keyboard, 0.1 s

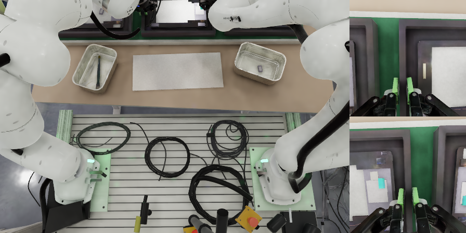R 160 912 760, -1 95 31, 100 0 2, 11. L -132 916 754, 0 95 30, 100 0 1, 12. Camera 973, 0 95 31, 100 0 0

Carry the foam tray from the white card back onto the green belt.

R> a1 s1 x9 L> r1 x9
